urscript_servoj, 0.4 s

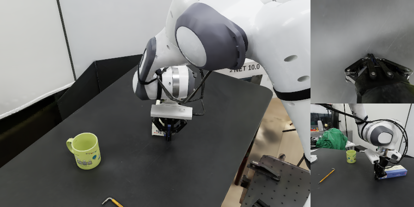R joints -3 40 -25 -116 36 142 10, 486 -251 14, -7 14 -99, 90 43 0, 8. Camera 147 381 751, 42 -66 -63, -85 -53 0
servoj([-0.0514, 0.7036, -0.4329, -2.0280, 0.6280, 2.4722, 0.1827])
rq_move(231)

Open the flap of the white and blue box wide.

servoj([-0.1756, 0.7912, -0.4155, -1.7937, 0.5994, 2.0650, 0.1731])
rq_move(233)
